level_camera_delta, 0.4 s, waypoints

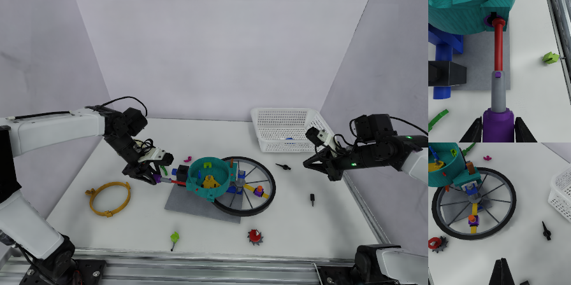R 297 455 425, -61 67 43, 58 0 82, 0. L -179 526 422, 49 87 -11, -20 -1 -98, 27. Camera 666, 2 66 75, 100 -2 0

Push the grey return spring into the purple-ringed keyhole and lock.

R500500500500500500500 L515500501501499499473
